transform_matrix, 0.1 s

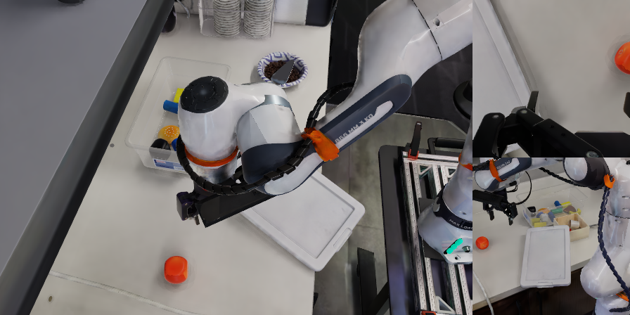R 544 167 168, -3 -1 -100, 81 59 -3, 87. Camera 434 612 972, 9 -59 -80, -99 -16 0
matrix: -0.591 0.806 -0.031 0.544 0.807 0.591 -0.009 0.167 0.011 -0.030 -0.999 0.168; gripper: 0.087

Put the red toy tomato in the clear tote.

matrix: -0.451 0.892 -0.022 0.578 0.893 0.451 -0.009 0.193 0.002 -0.024 -1.000 0.148
